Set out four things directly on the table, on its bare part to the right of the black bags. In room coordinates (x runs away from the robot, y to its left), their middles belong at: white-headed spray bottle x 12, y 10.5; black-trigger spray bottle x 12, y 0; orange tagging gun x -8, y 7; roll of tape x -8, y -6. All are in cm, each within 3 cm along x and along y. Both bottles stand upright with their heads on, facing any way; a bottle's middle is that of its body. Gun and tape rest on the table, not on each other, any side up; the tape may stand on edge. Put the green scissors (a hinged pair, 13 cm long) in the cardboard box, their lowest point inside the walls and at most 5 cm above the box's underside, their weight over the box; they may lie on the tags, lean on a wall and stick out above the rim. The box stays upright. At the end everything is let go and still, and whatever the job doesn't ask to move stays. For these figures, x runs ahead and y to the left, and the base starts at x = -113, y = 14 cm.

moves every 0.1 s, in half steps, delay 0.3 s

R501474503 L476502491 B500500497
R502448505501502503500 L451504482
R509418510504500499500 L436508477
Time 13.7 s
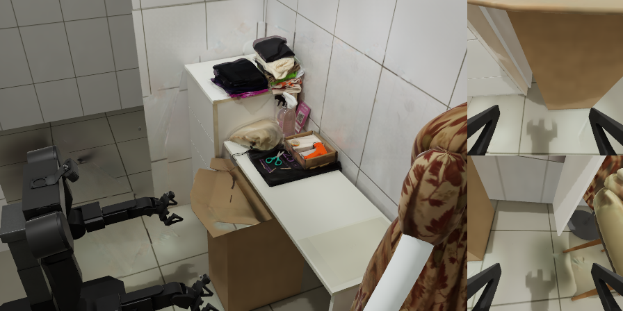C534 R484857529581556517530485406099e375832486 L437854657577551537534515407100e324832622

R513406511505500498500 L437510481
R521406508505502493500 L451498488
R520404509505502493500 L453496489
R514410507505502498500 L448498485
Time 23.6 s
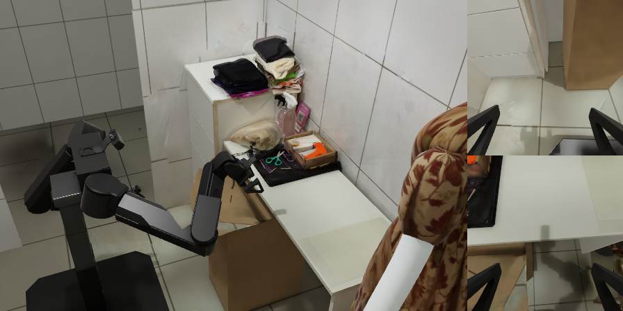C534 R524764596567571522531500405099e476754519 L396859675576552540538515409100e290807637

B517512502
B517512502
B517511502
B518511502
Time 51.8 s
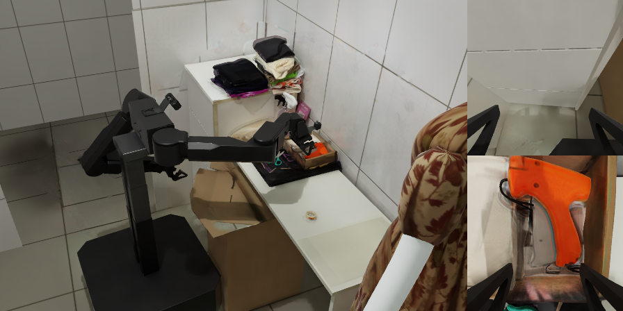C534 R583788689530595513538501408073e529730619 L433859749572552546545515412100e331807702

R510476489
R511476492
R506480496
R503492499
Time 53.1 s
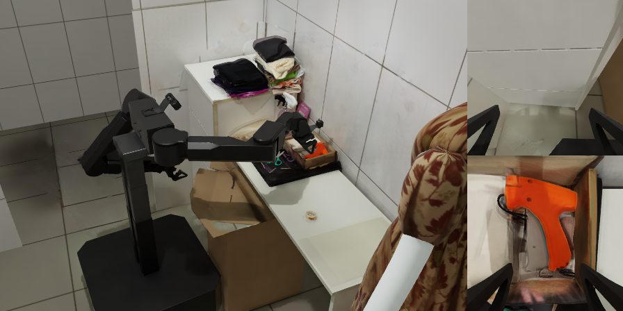C534 R586786688534593514538500408073e529729618 L433859749572552546545515412100e331807702

R497534510
R497534510
R497534510
R495528509
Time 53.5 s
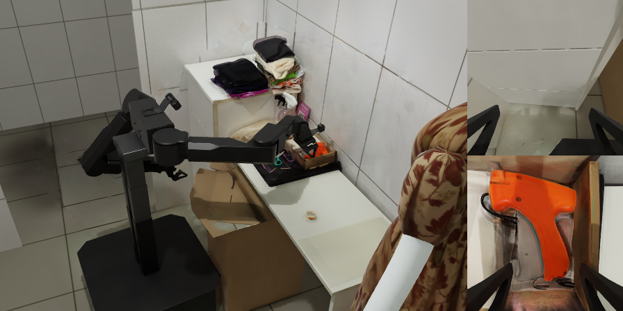C534 R587791687533593513537500407073e529732619 L433859749572552546545515412100e331807702

R494524508
R495520506
R493520505
R493520505
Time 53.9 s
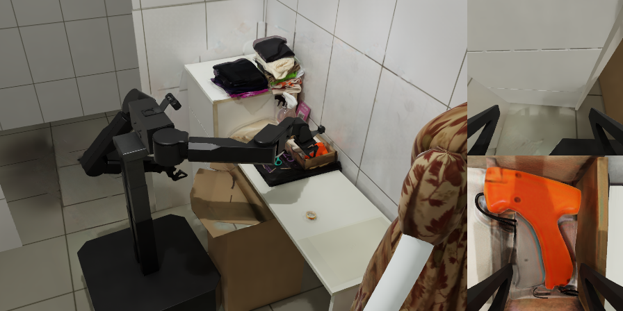C534 R588793687533593513537500407073e529733620 L433859749572552546545515412100e331807702

R493520505
R495514506
R498506504
hold
R499498502500500500474
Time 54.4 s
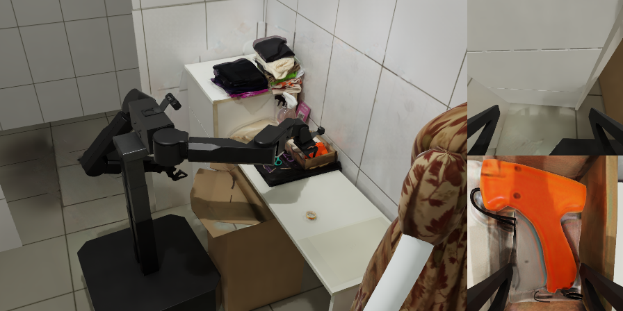C534 R588795688532594513537500407073e529734620 L433859749572552546545515412100e331807702

R499498502500500500474
R499498502500500500484
R499498502500500500485
R499498502500500500485
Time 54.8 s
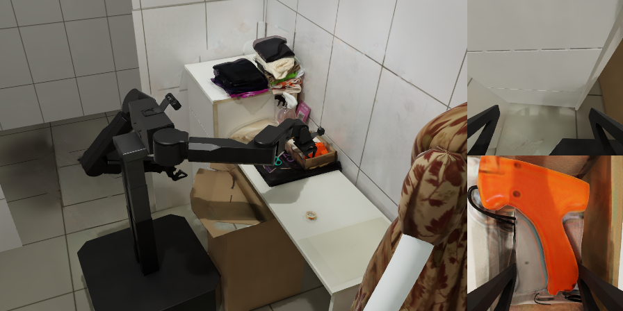C534 R587796688532594513537500407064e529734621 L433859749572552546545515412100e331807702

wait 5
R500468500
R500436500
R496414487
R496400473502498492490
R487428446501498494490
R484464426
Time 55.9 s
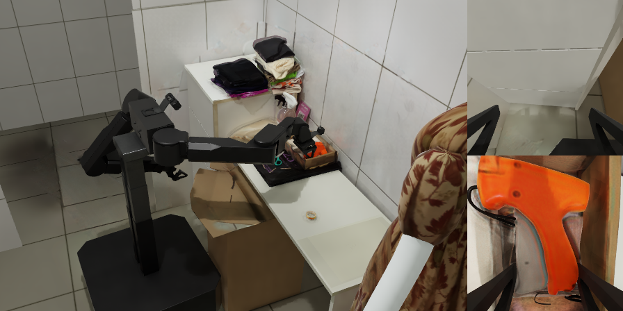C534 R586792688529595512537501407063e529733620 L433859749572552546545515412100e331807702

R476488420
R471488425
R469486430
R470484428
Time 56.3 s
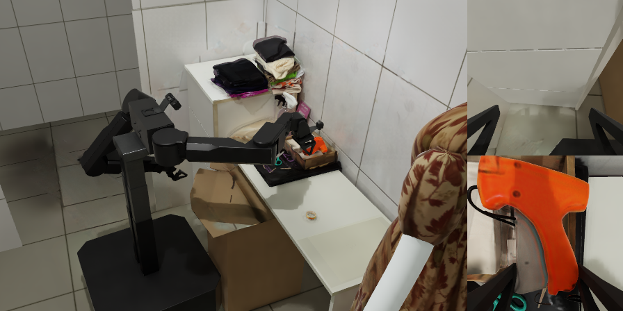C534 R583783681530594513537501407063e528727611 L433859749572552546545515412100e330807702

R472484427e476500420
R472484427e471500420
R470492431
R467506429
